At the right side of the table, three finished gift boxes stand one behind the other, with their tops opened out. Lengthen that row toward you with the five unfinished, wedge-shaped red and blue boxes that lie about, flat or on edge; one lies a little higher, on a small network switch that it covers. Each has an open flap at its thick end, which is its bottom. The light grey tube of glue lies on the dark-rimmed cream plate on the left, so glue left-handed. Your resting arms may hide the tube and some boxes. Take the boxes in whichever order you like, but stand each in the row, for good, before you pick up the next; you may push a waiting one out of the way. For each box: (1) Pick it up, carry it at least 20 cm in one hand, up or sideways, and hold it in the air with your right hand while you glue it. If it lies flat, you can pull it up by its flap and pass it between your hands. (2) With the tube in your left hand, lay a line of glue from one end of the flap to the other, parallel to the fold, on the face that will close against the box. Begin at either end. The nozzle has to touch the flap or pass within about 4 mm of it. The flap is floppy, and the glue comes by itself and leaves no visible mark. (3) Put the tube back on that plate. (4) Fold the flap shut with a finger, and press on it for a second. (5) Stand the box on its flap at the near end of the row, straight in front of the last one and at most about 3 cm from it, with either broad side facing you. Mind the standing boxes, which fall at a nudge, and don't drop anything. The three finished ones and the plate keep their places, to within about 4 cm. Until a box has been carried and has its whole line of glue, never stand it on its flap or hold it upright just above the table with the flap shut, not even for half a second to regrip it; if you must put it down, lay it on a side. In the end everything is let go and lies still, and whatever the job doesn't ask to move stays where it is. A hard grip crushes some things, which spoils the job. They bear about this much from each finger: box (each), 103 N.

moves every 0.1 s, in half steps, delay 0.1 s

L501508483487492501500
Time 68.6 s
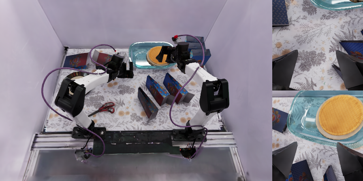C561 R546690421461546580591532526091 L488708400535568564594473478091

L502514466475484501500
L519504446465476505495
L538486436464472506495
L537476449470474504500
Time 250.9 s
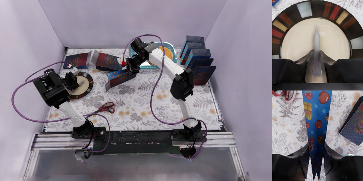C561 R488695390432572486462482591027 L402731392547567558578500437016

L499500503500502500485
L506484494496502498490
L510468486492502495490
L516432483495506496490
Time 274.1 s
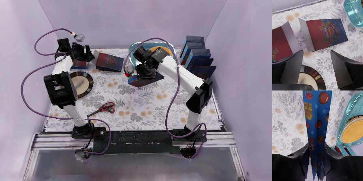C561 R521684377483595525489473596027 L427692426543551575590479462066

R657490488503518449490 L468504559488466488500
R665486490501520445490 L471510560488466488500
R668486490501520445490 L474514556489466490500
R666486491500518443490 L474516553492468491500
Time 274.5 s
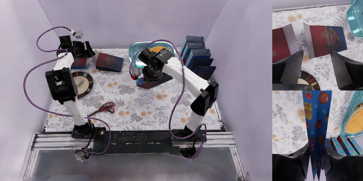C561 R535683373498597526488474596027 L427694435539552576592468475066

R669494492498518440490 L476518545494472494500
R667494493498516440490 L478520537493476497500
R666494494498516440490 L478524530494480499500
R666494499495516439490 L477516524497484502500
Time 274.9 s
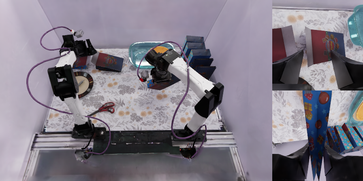C561 R550684372515596524487478597027 L428697440536553577591462484066

R664494502495516439490 L473508517499488506500
R660494505495516439490 L471502513501490509500
R659498506494516438490 L470498512502490508500
R655496508494516438490 L469500510502490508500
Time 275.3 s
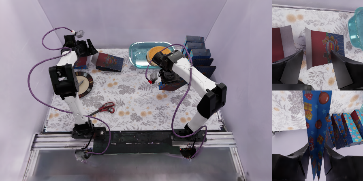C561 R564686373529593520488482598027 L428698441535553577591461486066

R654496510494516438490 L470502509501490509500
R651496517494516440490 L474502507501492509500
R648500519494514440490 L480502505501494506500
R642502521492514441490 L488504503
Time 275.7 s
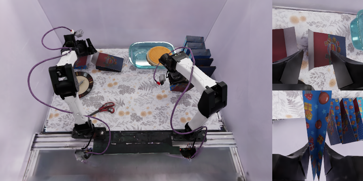C561 R579689374546588515491487599027 L426697442532553578592463488066

R615500516491510447490 L491504501
R605502515488510451490 L494504499
R596502511488510453490 L496504498
R596504507486510455490 L496502498
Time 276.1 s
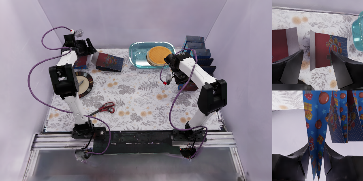C561 R590692378556582513493489599027 L426698442530554579593464489066

R594504503487512456490 L496502498
R585500501486510459490 L498504497
R576494498489508462490 L498502497
R569494497488508465490 L501504497
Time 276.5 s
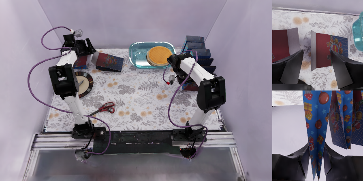C561 R596695380562578509496492600027 L425697443530553579593464489066

R565494495486508466490 L502504496
R563496496486508466490 L502504496
R563498496486508466490 L502504496
R563496496486508466490 L502504496
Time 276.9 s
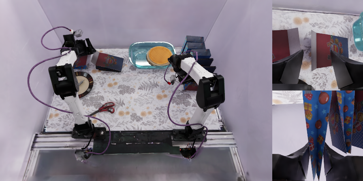C561 R599696382564576508496493600027 L425697443530553579593465489066

R560492494487508468490 L502504496
R558490490487508468490 L502504496
R554486488488506470490 L503502498
R553482486489506471490
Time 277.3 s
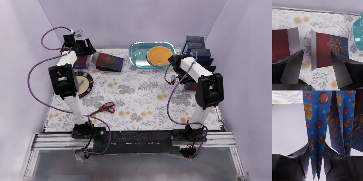C561 R600698383565576507497494600027 L425698442530554579593464489066

R552482485489506471490
R552482485489506471490
R547482485489506471490
R534484486490502476490
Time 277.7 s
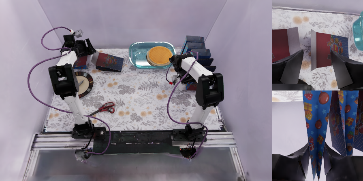C561 R603698382568574505499495600027 L425698442530554579593464489066

R523482491493500481490
R513482494496498486490
R509484499499500491490
R504490500
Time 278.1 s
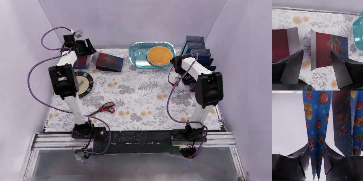C561 R606696381574567501498500600027 L425698442530554579593464489066

R501494502
hold
hold
R498500504
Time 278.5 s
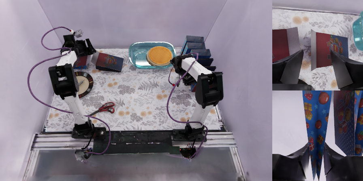C561 R607696380575566501498501600027 L425698442530554579593464489066

R498500504
R498500504
R498500504
R498500504
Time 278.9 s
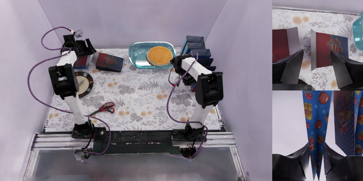C561 R607696381575566501499500600027 L425698442530554579593464489066

R498500504
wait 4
R497510511503498501490
R498518523
R498530523
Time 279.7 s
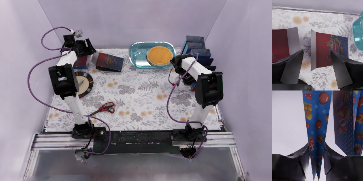C561 R606696381575566501499500600027 L425698442530554579593464489066

R497536518
R498528513
R499526506
R502528499
